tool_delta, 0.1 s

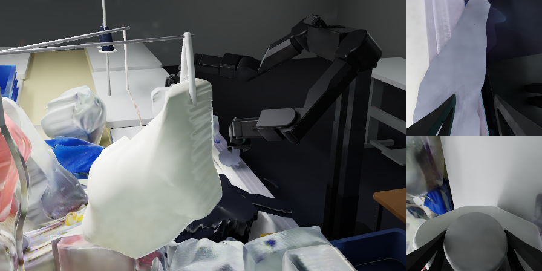R -158 674 2448, -51 75 -41, 76 62 20, 71. L 151 827 2092, 1 80 59, 100 -6 6, 49. Camera 859, 0 34 94, 100 0 0

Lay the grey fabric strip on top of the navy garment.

R499500500520501494489 L489495515498498496501
